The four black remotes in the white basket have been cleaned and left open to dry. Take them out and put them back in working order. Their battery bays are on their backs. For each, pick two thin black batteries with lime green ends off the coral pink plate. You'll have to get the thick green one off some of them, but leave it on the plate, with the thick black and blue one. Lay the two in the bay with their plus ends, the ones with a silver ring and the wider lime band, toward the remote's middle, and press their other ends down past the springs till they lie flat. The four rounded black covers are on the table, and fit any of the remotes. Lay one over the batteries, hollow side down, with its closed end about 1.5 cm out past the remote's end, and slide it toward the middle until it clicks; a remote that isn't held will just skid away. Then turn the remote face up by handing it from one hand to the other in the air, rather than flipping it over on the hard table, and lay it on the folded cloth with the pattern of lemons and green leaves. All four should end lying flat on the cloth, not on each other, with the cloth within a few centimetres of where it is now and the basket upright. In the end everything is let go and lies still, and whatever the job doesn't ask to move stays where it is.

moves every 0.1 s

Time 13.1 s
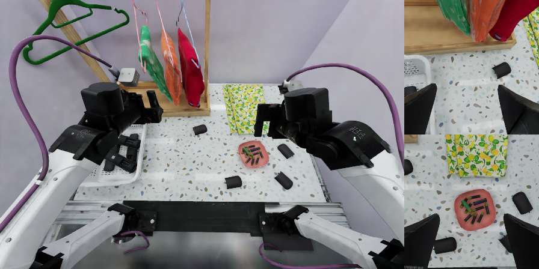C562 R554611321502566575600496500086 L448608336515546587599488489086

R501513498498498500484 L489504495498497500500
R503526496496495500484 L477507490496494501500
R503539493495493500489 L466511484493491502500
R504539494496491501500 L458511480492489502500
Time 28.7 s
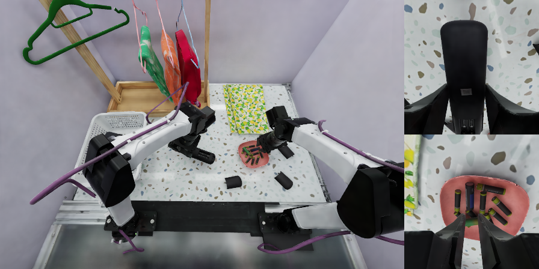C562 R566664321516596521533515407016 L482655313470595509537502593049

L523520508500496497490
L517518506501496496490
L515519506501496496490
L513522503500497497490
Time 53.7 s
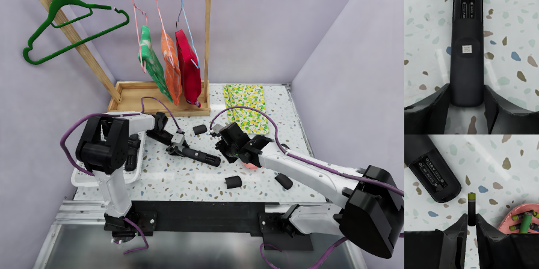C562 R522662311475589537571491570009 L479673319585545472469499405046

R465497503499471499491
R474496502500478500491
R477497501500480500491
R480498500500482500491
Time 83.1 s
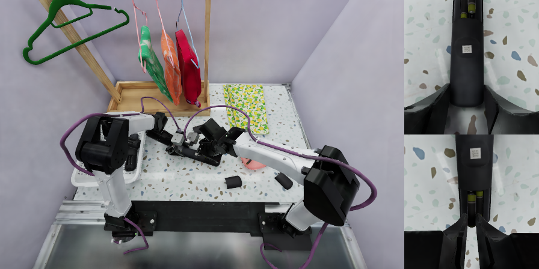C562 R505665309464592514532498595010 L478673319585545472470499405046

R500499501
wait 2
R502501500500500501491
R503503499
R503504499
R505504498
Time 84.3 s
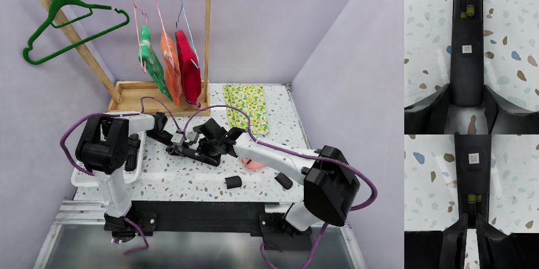C562 R504666310462591515531498595010 L478673319585545472470499405046

R506503496
R503501498
hold
hold
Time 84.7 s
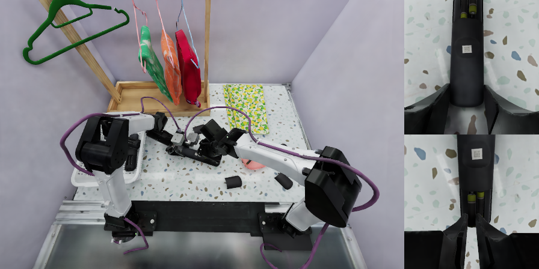C562 R505666309462592514531498595010 L478673319585545472470499405046

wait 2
R501501501
R502501502
R502501502
R502501502
R502501502
R502501502
R502501501
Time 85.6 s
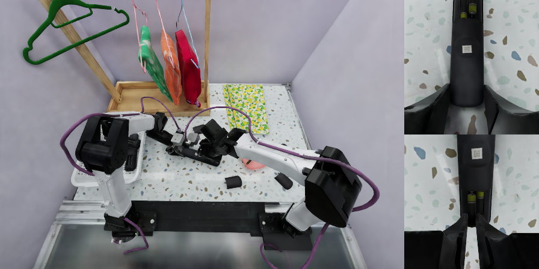C562 R505666309462592514531498595010 L478673319585545472470499405046

R502501501
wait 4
R501505499
R502509498498500498491
R502512498497500498491
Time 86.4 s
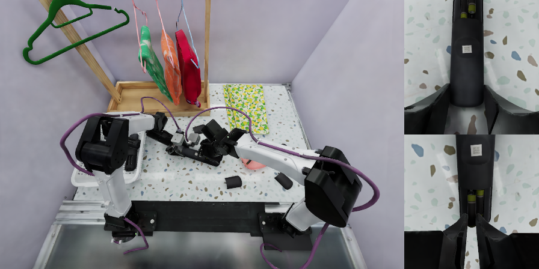C562 R506667309463592513531499595010 L478673319585545472470499405046

R501512499497500497491
R502515499497500497491
R502516498497500496491
R498512500498500498491
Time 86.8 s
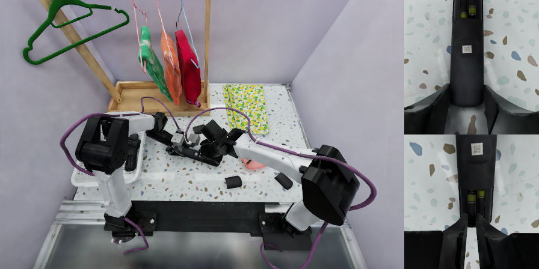C562 R506668308464592512531500595010 L478673319585545472470499405046

R493508503499500500491
R490506504500500502491
R486503506501499503491
R483501508502499504491
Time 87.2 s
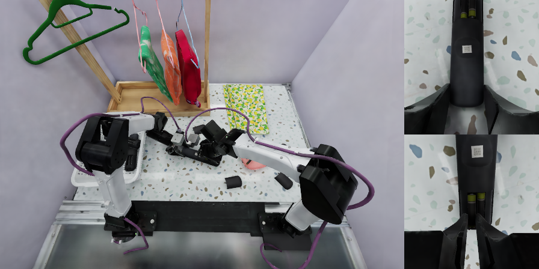C562 R505669309463592512531500595010 L478673319585545472470499405046

R481500508502499504491
R483500508502499504491
R484499508502499504491
R484499509502500504514
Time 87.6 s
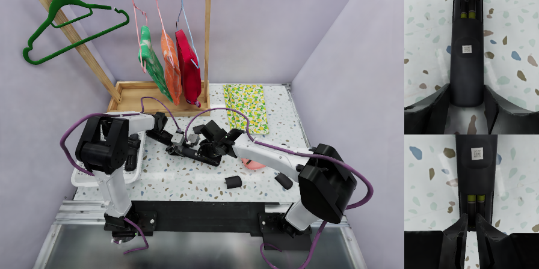C562 R505669309463592512531500595010 L478673319585545472470499405046

R484499508502500504507
R484499508502499504506
R486499507502500503500
R490499505
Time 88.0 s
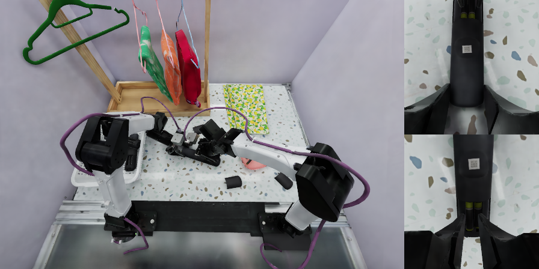C562 R502669311460591513530499595017 L478673319585545472470499405046

R494499503
R497499500
R504497497498501496500
R510495493495502492500
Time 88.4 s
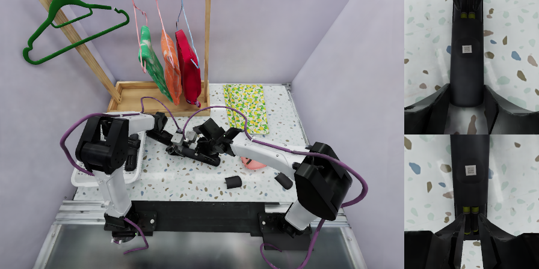C562 R501668312459590514530499595017 L478673319585545472470499405046

R512491492495502492500
R515491491496502492500
R518497489497501493500
R520499490498501494500
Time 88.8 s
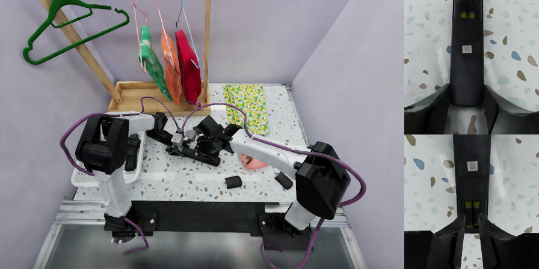C562 R502666311462592511530501595017 L478673319585545472470499405046

R517498493499501496500
R515499495501501498490
R514500495503501500490
R514503494502501499494
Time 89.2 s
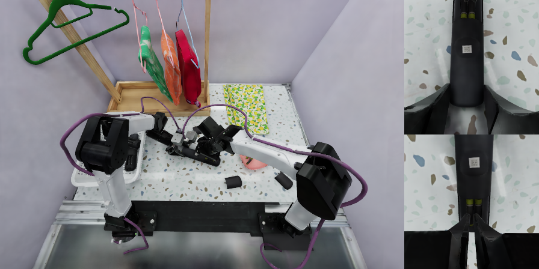C562 R503667310462592511530501595004 L478673319585545472470499405046

R512504495
R510501498
R510501498
R511500497
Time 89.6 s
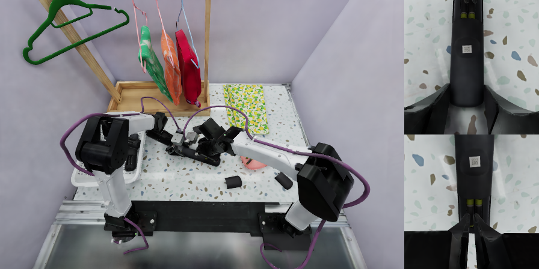C562 R503668310461591512530500595004 L478673319585545472470499405046

R511500496
R511500496
R512500496
R510499497
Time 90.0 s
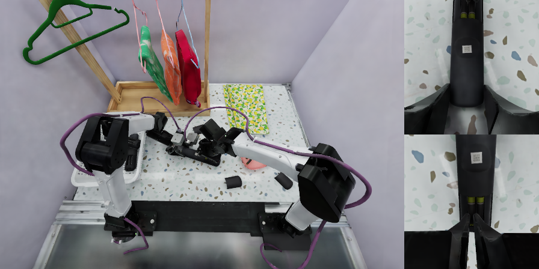C562 R504668309462592512531500595004 L478673319585545472470499405046

R507498499
R504498500
R503500500
R502502499
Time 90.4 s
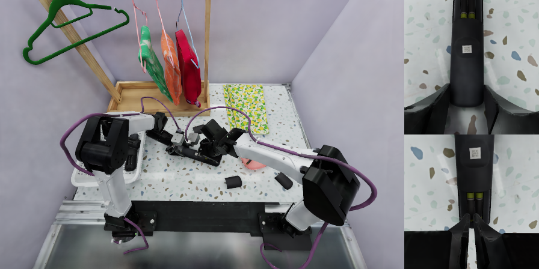C562 R505667309462592513531499595004 L478673319585545472470499405046

R502502499
R501502499
R501502499
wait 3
R502504499
R502507498
R503509498
R501509499
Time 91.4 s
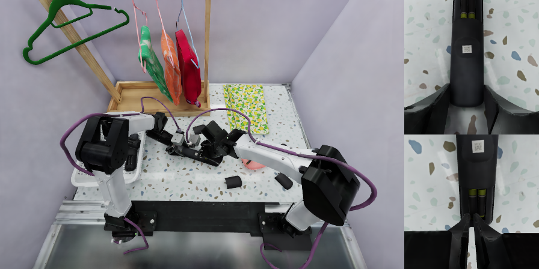C562 R506669308464592512531500595004 L478673319585545472470499405046

R500510500500500499500
R503513499498500498500
R509519494496500495500
R515525489494500492500
R521532483491500489500
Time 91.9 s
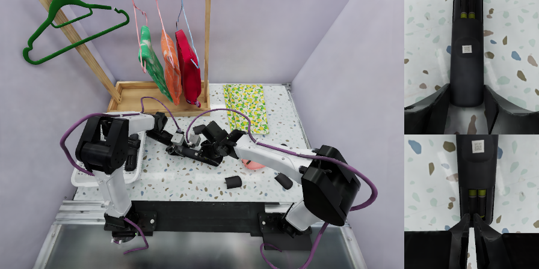C562 R506669308464592512531499595004 L478673319585545472470499405046

R526537479489501486500
R532542474487501483500
R537547470485501481500
R535543471486501483500
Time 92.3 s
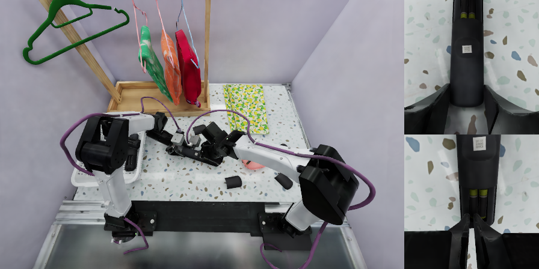C562 R507670308465593512531500595004 L478673319585545472470499405046

R534542471486500483500
R534542471486500483500
R534542471486500483500
R534542471486500483500
R534542471486500483500
R524532479489500488500
R514521487493500492500
R504512496497500497500
R495502504500500502500
R493491507500500501523
R491481509500500501523
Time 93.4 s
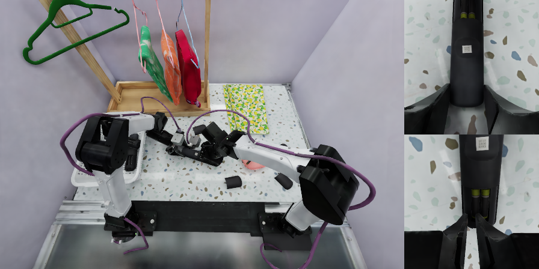C562 R507670307464593511531501595018 L478673319585545472470499405046

R491482511501500500517
R492486510
R496495506
R498499504
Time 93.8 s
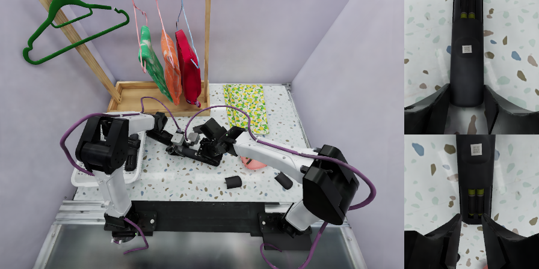C562 R506666309465593511531500595026 L478673319585545472470499405046

R496498505
R495498506
R495499506
R497500504
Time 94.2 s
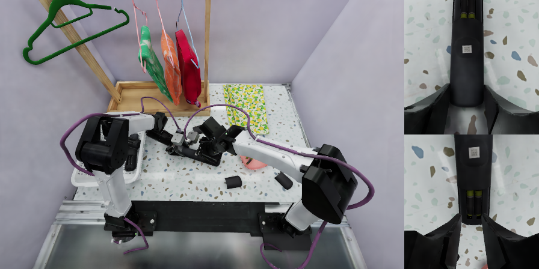C562 R505666310465593512531500595026 L478673319585545472470499405046

R499501502
hold
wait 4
R503492497500498504500
R505484494500496507500
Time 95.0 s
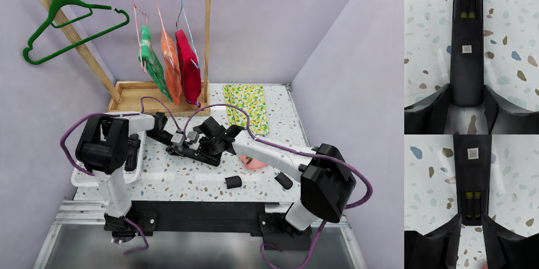C562 R505666310464593512531499595026 L478673319585545472470499405046

R512483484500492514500
R518483473500488519500
R521487464501484523540
R517490465502482526540
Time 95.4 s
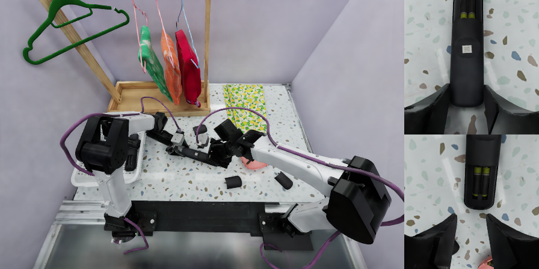C562 R513663304452588509524503597052 L478673319585545472470499405046

R512494466502481528531
R511495466502481528505
R510496466502480529500
R509495465502480529500
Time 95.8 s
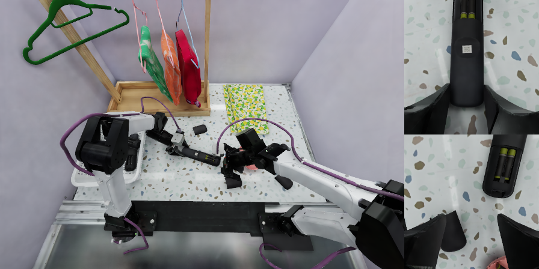C562 R521663295434575503510505599069 L478673319585545472470499405046

R503495472502483523500
R502495473502484521500
R501496474502485520500
R505499474501486519500
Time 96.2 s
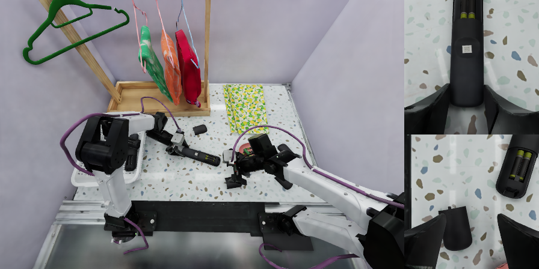C562 R524663291423564497499503600069 L478673319585545472470499405046

R504499475500488517500
R501499477500488515500
R500500477500490514500
R500502478499491513500
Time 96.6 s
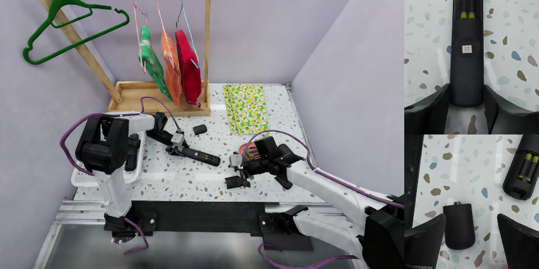C562 R526664288418557493491500600069 L478673319585545472470499405046

R501504477498491512500
R500503479498492512500
R500504480497492511500
R500504480496494509500
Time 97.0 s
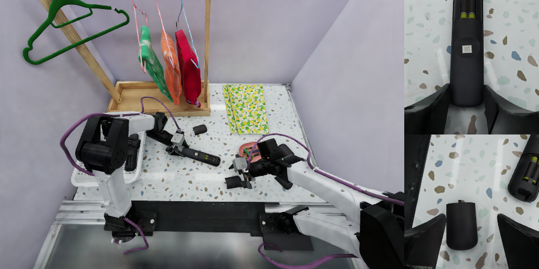C562 R527665287415552490487497599069 L478673319585545472470499405046

R499502481496495507500
R498500481495496506500
R498500482495497505500
R498500482494497505500
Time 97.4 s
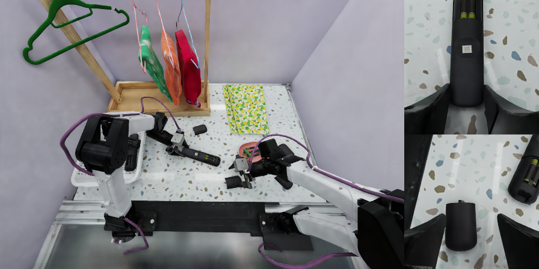C562 R527665286414550489485496599069 L478673319585545472470499405046

R499501482494497504500
R499500484495498504500
R499499489496499503500
R499498494
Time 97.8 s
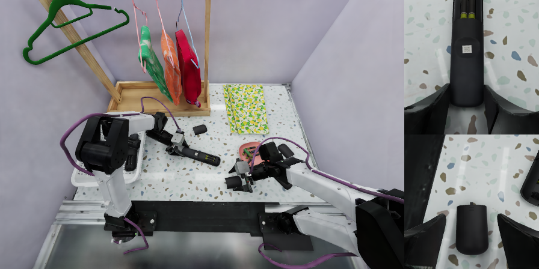C562 R527666282413547485483500599069 L478673319585545472470499405046

R499497499
R499498501
hold
hold
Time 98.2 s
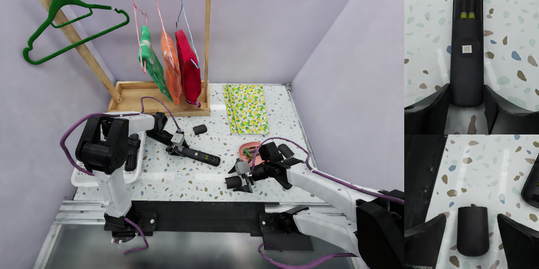C562 R526665282412546485483500598069 L478673319585545472470499405046

hold
R502502500
R504505500
R506508500
R508510500
R506514498
R504516497
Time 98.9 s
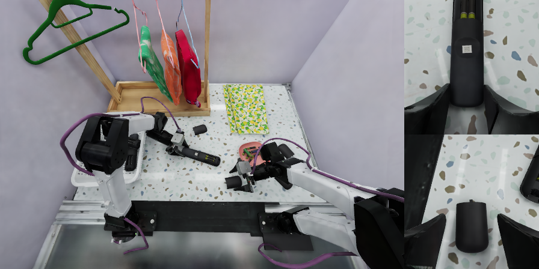C562 R528667282412546486484501599069 L478673319585545472470499405046

R502517497
R501515501
R500511503503498501500
R500510503503498501500
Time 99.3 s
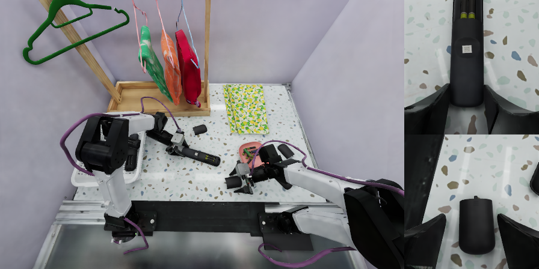C562 R528671281413546484483502599069 L478673319585545472470499405046

R500510503503499501500
R500510504
R500511504
R500508504
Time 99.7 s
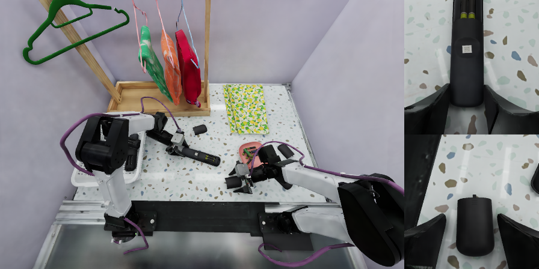C562 R528673282413546484483501599069 L478673319585545472470499405046

R500506503
R501504502
R501504501
R501504501
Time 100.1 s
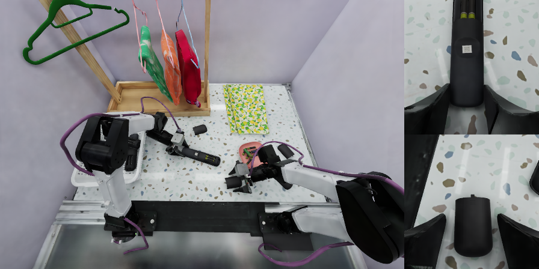C562 R528673282413546485483501599069 L478673319585545472470499405046

R501504501
R501503501
R501502500
hold
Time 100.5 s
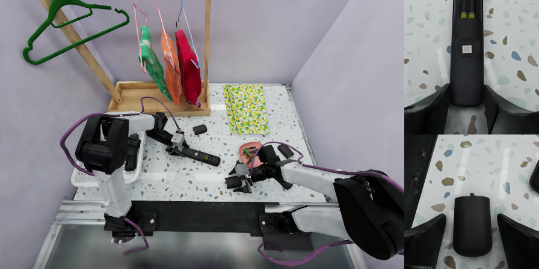C562 R528674282413546485483500598069 L478673319585545472470499405046

hold
hold
hold
R500501500499500499460
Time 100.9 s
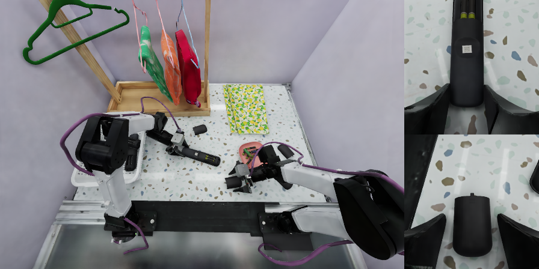C562 R528674282412546485482499598063 L478673319585545472470499405046

R500501500499500499460
R500501500499500499460
R500501500500500499460
R500501500500500499460
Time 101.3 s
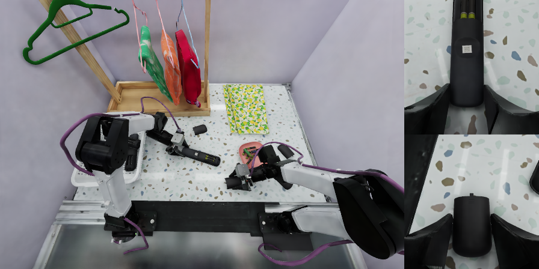C562 R528674282412546485482499598050 L478673319585545472470499405046

R500501500500500499460
R500490500500502499490
R500480501500503499490
R492465512501509500490
R485456522501515501490
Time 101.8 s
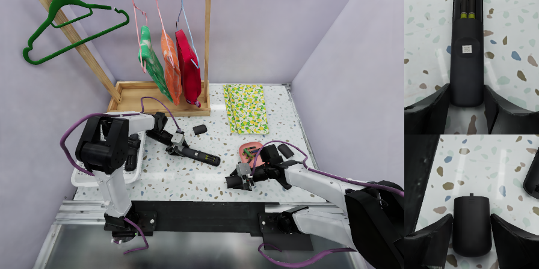C562 R528669283412545488486499599050 L478673319585545472470499405046

R477461532501518501490
R471468540501520501490
R472476543501519501490
R469479550503520502490
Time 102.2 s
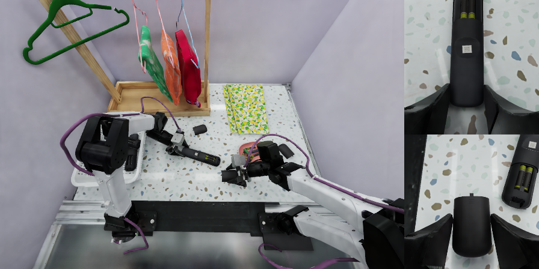C562 R521663289411546500500501600050 L478673319585545472470499405046

R467480555505521503490
R467481553506520503490
R470484550508519504490
R474485547509517505490
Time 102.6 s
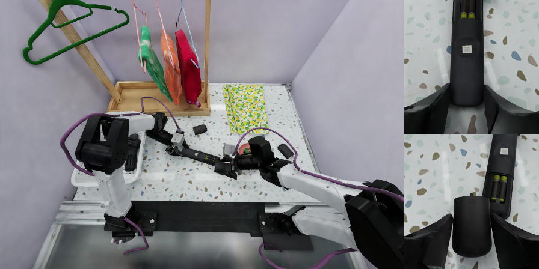C562 R515664299413547512515503599050 L478673319585545472470499405046

R477488542509515505490
R479487538509513505490
R480483534510511506490
R483482530510509506490
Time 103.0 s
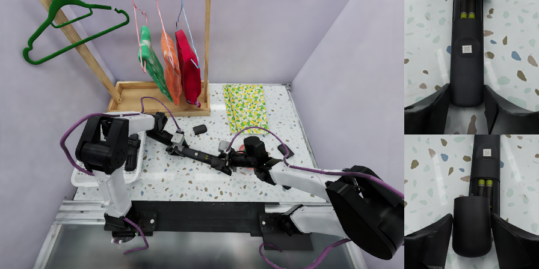C562 R512667304415548520524502597050 L478673319585545472470499405046

R485483526510508506490
R487486523509507506490
R488488520508507505490
R489491517508506505490
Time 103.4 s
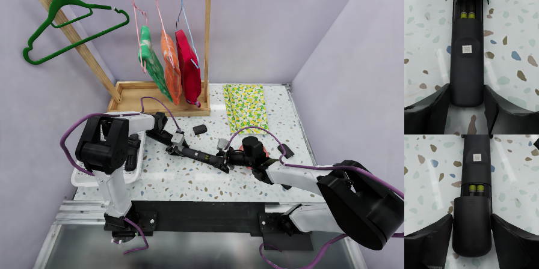C562 R510668307415546525528500596050 L478673319585545472470499405046

R490490515507506504490
R492489512507505504490
R494489510506504504490
R495489509506503503490
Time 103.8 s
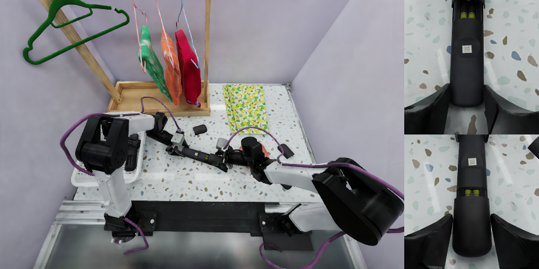C562 R509668309415545528530498595050 L478673319585545472470499405046

R495490508505503503490
R496491507504503503490
R496492506504502502490
R497494504503502502490
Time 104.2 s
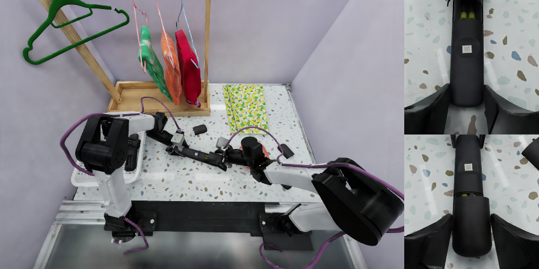C562 R508666311415542531532496595050 L478673319585545472470499405046

R498496502
R499497501
hold
hold
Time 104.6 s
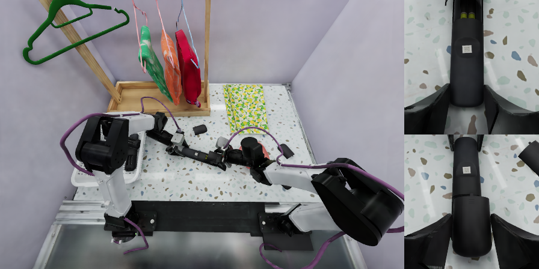C562 R508666311415541532533495594050 L478673319585545472470499405046

hold
R500502499499498500490
R499505498499497500490
R499505498498497499490
R499507497498497499490
R499507497498497499490
R499508497498497499490
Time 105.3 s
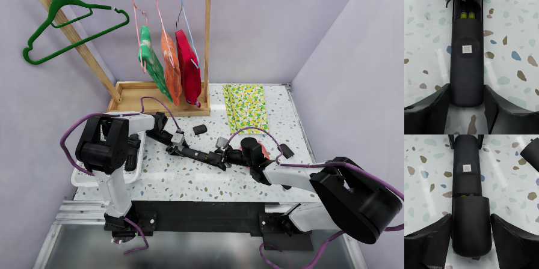C562 R508667311415542532533496594050 L478673319585545472470499405046

R499509497498497499490
R499506497498497499490
R498504498
R498502498
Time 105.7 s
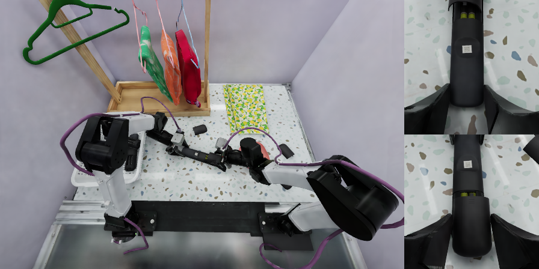C562 R508668310415543531533497594050 L478673319585545472470499405046

R498501498
R498501498
R498501498
R498502499
R499501499
hold
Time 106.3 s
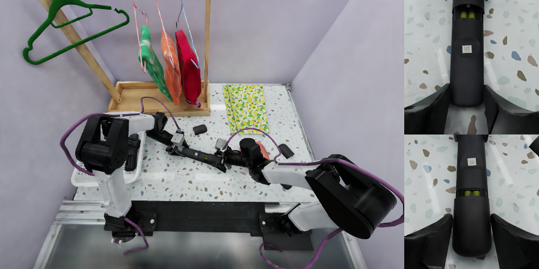C562 R508670309415544528531499595050 L478673319585545472470499405046

R499497503
R499496504
R499496504
R499498502
